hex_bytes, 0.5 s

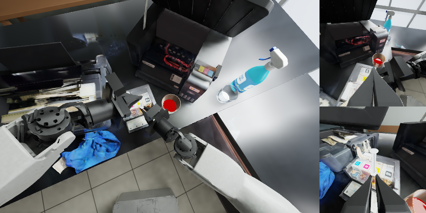R -27 464 127, -67 33 67, 71 0 71, 8. L -35 360 132, 77 44 47, 56 -9 -82, 0. Base. Camera 535, 8 96 29, 100 -8 0

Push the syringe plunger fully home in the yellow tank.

7C48008157F3802809FFF7E47F282980380C7FEFE6800800800
